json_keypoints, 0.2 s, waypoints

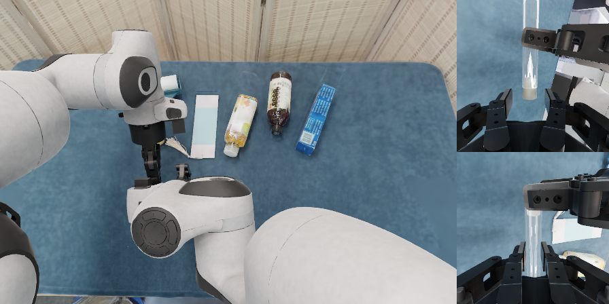R 436 100 131, 46 2 -89, 89 5 46, 19. L 446 173 141, -66 -6 -75, -72 -23 65, 42. Camera 222 -7 858, 39 2 -92, 4 -100 0
{"right": {"points": [381.8, 97.8, 237.3, 419.2, 99.1, 121.6, 453.8, 101.0, 139.4]}, "left": {"points": [525.2, 180.4, 231.5, 423.9, 165.8, 161.7, 468.5, 180.0, 121.3]}}

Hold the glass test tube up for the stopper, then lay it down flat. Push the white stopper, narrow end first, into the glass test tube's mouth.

{"right": {"points": [381.9, 97.7, 237.4, 427.6, 99.6, 125.9, 445.4, 100.6, 135.0]}, "left": {"points": [538.6, 216.9, 261.8, 437.6, 203.4, 191.2, 482.8, 217.1, 151.1]}}
